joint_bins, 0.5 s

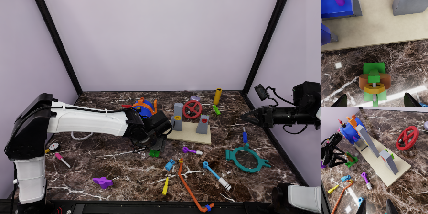R joints -13 65 54 -54 -59 -36, 262 -327 217, 46 76 -47, 67 -64 -38, 24. L joints -64 113 83 -38 -22 -45, 252 22 69, 48 -14 -87, -26 -96 1, 72. Camera -173 -25 634, 76 3 -65, 2 -100 -2

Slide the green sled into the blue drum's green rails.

128 128 128 128 128 128 64 128 127 128 128 128 128 183
